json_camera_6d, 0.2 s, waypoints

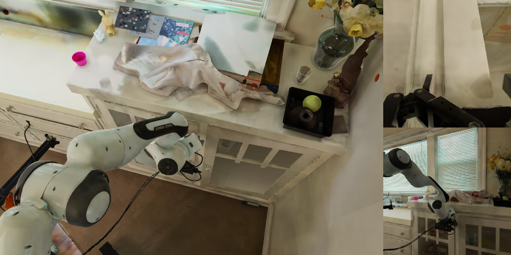R -10 34 1200, 20 -29 94, -96 -26 13, 88. Camera 887, 0 -45 -89
{"arm": {"position": [-0.010, 0.034, 1.200], "rotation": [-0.211, 0.921, 0.327, -0.956, -0.264, 0.125], "gripper": 0.088}}

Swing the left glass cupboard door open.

{"arm": {"position": [-0.011, 0.033, 1.200], "rotation": [-0.216, 0.921, 0.323, -0.955, -0.269, 0.128], "gripper": 0.048}}
